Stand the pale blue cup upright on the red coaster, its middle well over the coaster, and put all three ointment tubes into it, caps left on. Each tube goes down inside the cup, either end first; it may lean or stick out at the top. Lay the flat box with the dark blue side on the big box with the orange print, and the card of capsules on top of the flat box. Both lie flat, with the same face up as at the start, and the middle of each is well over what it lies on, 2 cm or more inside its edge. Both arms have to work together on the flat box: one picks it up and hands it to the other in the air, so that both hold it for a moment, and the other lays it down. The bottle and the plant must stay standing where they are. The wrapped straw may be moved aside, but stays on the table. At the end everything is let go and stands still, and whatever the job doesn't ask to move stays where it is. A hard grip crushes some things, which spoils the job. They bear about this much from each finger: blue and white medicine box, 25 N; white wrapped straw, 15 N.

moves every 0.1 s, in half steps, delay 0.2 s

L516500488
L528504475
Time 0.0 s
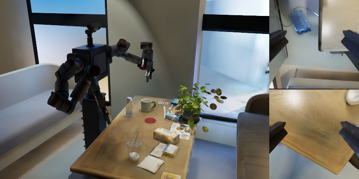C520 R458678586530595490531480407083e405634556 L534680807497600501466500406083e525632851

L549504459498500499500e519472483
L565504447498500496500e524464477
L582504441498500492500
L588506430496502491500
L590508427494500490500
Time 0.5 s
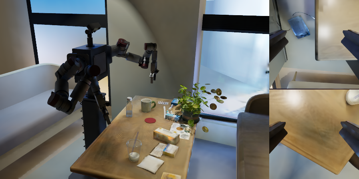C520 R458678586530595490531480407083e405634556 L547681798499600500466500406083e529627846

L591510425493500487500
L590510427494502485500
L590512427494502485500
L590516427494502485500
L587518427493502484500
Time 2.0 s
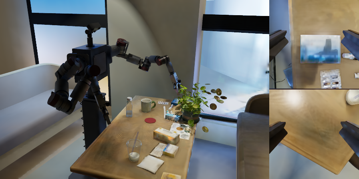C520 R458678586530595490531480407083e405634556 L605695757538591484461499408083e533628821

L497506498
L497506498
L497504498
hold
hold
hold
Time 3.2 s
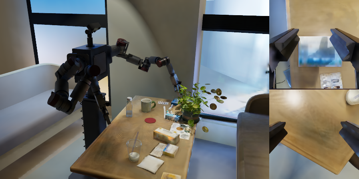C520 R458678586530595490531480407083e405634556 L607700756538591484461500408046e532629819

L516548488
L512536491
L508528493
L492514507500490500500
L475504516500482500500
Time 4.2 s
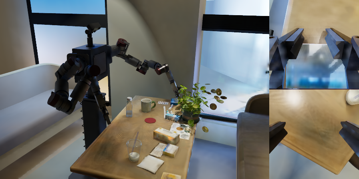C520 R458678586530595490531480407083e405634556 L606713760541591495490499401037e529635814

L496500500
hold
hold
hold
L500486500500500500537
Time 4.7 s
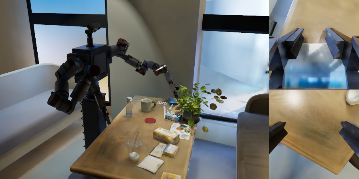C520 R458678586530595490531480407083e405634556 L602713761541591500502499400037e528636813

L503470499500500500537
L503454499502500501524
L500444500502502504506
L472450496501510514500
L444458494502516524500
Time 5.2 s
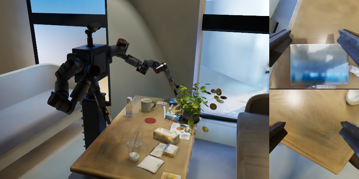C520 R458678586530595490531480407083e405634556 L602707761540592501501501400073e529634812

L416468494503518527500
L399476491503520527500
L396492494503520527500
L396506494503520527500
L421520494504518525500
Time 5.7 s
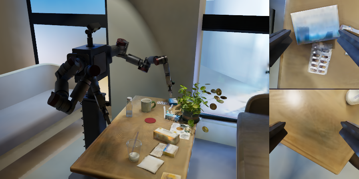C520 R458678586530595490531480407083e405634556 L581699760519598499484502401073e532628812

L442532497503516523500
L470534497502508513500
L492534498
L498520499
L497506501
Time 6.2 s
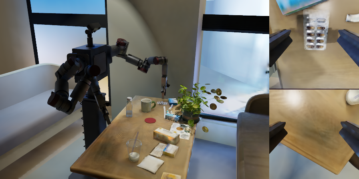C520 R458678586530595490531480407083e405634556 L567705759501600500472501404073e531630810

hold
hold
L497512501
L493526501499502502500
L490538501499504502500
L490544501500504500500
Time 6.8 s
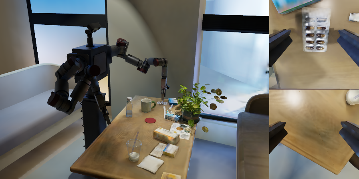C520 R458678586530595490531480407083e405634556 L566708759501600500471500404073e530631810

L495538502
L497528501
L499520502
L499516502
L500508500
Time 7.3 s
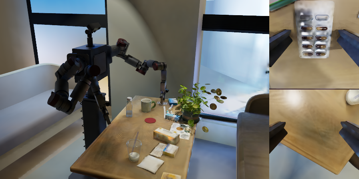C520 R458678586530595490531480407083e405634556 L565717759501600500469500405073e528635811

hold
hold
hold
L500500500500500500495
L500502500500500500495
L500502500500500500489
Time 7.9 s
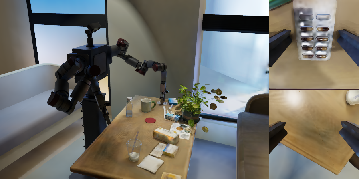C520 R458678586530595490531480407083e405634556 L564718759500600500469500405073e528636811

L500500500500500500489
L500500500500500500489
L497504501499500502489
L496486502499500502489
L499462502500502500489
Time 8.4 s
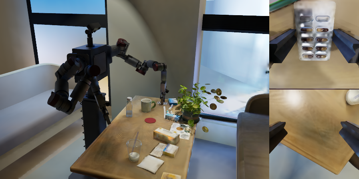C520 R458678586530595490531480407083e405634556 L565718759501600500469500405060e528635811

L502434501500502500489
L504412500500502500495
L509390505499512497495
L512376507499520497495
L523380513499534497505
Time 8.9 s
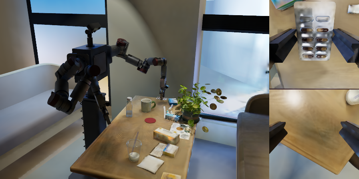C520 R458678586530595490531480407083e405634556 L564703760500600501465501406059e531630811

L531386515499546497500
L541434516499552497500
L549480514500556496500
L552532509502556497500
L554568498501558498500
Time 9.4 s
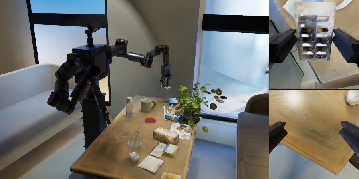C520 R458678586530595490531480407083e405634556 L571679764502600500429502430059e536615810

L546586487501554498500
L541592480502552497500
L530580480502546497500
L518564480501540498500
L511550485502530501500
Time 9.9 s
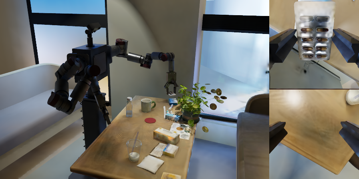C520 R458678586530595490531480407083e405634556 L585697762505600499403505477059e534617805

L505538487502518501500
L501528489500508500500
L500522496
L498512499
L498504499e501506507
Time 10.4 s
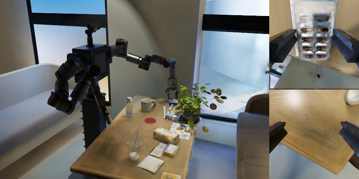C520 R458678586530595490531480407083e405634556 L587709759506600499400506497059e531619796

hold
hold
hold
L500500500500500500524
L500498500500500500524
L500498500500500500516
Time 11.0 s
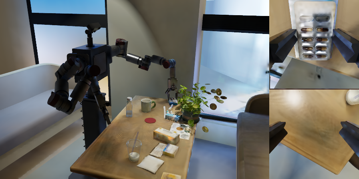C520 R458678586530595490531480407083e405634556 L587709759506600499400506498063e531619796

hold
L499492502496500500500
L499482502491500500500
L503480515477500501500
L502482522464500503500
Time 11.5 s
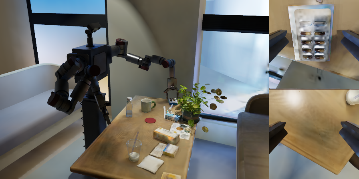C520 R458678586530595490531480407083e405634556 L586708757506600497400506499082e531621801

L503490539459498504500
L502494540453498506500
L502502533461498503500
L500508521470498504500
L498520503485498503500
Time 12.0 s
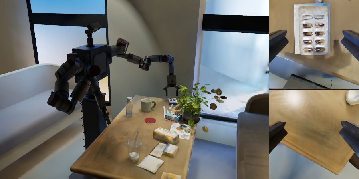C520 R458678586530595490531480407083e405634556 L587704763503592462400502498082e532628830

L499528493
L499516493
L499502497
hold
hold
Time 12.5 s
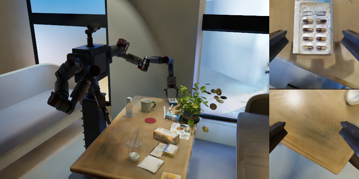C520 R458678586530595490531480407083e405634556 L587708763502588452400501496082e530632836

L501512498500502500500
L504526498
L502532497
L499534497
L498528499
L497520501
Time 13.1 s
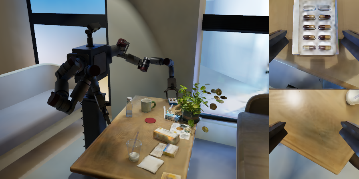C520 R458678586530595490531480407083e405634556 L588713763502588452400501497082e530633834

L500510500
hold
hold
hold
hold
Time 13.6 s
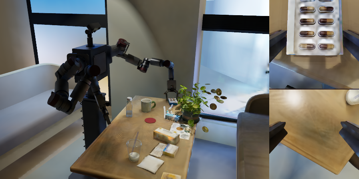C520 R458678586530595490531480407083e406634556 L588717763502588453400501497082e529635833

R510498515 L500500500500502500495
R522494531 L499500502500502500495
R540488550501496498500 L500498500499500502493
R550486565502494497500e594490533 L500498500500500500493
R562484581505492496500e595482535 L500498500500500500493
R569480585506488494500 L499500502500500500493
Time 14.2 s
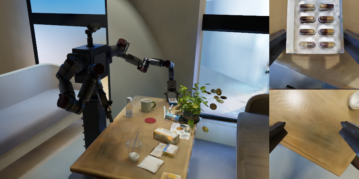C520 R462678594529595490530481407083e419637562 L588717764502588453400501498076e529634833

R570480592508486493500 L500498500500500500493
R565482592508484493500 L499500502500500500493
R565484592508484493500 L500488500500500500495
R565484592510484494500 L501478498500500500493
R565484592510484494500 L494460483500508500495
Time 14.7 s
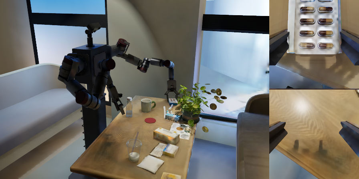C520 R479674616534594500539485409083e439635573 L587716763501588452400501498068e530634832

R563486591510484494500 L487444470500518500495
R563486591511482493500 L475436438500524500506
R563486591511482493500 L464436413500528500500
R563490591513482493500 L453442400498528499500
R562490593516480493500 L445448398498524499500
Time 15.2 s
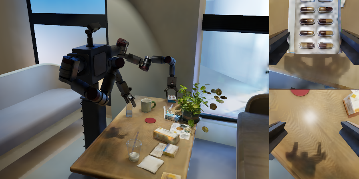C520 R497670640539591514553491416083e449634586 L583705755494588454401500512068e532629826

R559492591516480493500e512522555 L437454400500522500500
R559494591514478492500e509526560 L434456401500522500500
R557500594517476491500 L428460404498520499500
R559498591519474490500 L421462407498520499500
R554502583522470489500 L415466415500520500500
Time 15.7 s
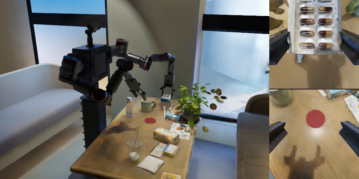C520 R515667664541584534569496428083e453638599 L567693729484588455406500533068e533623809

R549508580525466489500e491530541 L411466418500518500500
R537520565520474493500e488532546 L414470428498516499500
R526530556515482497500 L420472439498512499500
R517528539508490498500 L439480458500506500500
R510524527 L454486472
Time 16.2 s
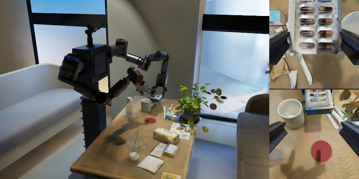C520 R528669684536572559586498449083e452644607 L545684708478588458412500547068e530621796

R506514515 L477494484
R502504505e498506515 L495500497
Re499504511
hold
hold
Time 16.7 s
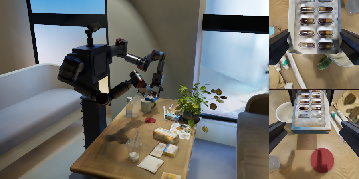C520 R530673688535570562587499451083e451646611 L537681702476588458413500549068e529621793

hold
R502508513
R507516525503500502500
R512526532
R514532533
R512526527e495510534
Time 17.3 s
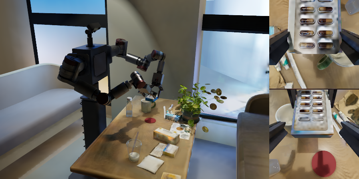C520 R532675692535570563587501451083e451646613 L537681702477588458413500549068e529621793

R509520521e496508532
R501512514
R500504504
hold
hold
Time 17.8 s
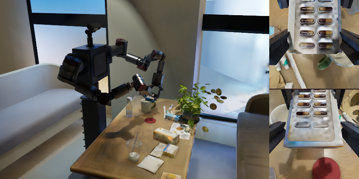C520 R534681697534570563587501451083e451647619 L537681702477588458413500549068e529621793

hold
R500498500500500500495
R498498499500500500495
R498500499500500500493
R501498498500500500493
R499498497500500500493
R498498499500500500493e495506513
